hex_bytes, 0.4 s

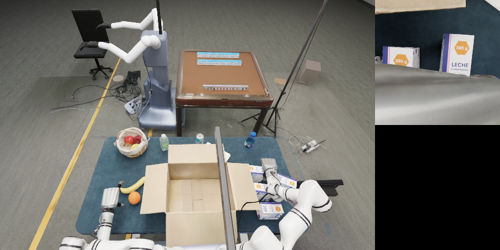R 482 1103 595, -20 98 4, 6 -3 100, 92, tips -29 75 133, -42 155 140, -39 72 81, -50 83 67, -67 79 58. L -352 1092 445, 50 74 46, -5 -50 86, 104, tips 28 65 137, 46 159 142, 39 75 76, 52 82 65, 66 79 53. Camera 1277, 1 75 66, 100 -1 0

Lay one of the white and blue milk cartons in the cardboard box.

8289BB9069AF78A900276800800800800800800800800800800800800800800800800800800800800800000800800800800800800800800800800800800800800800
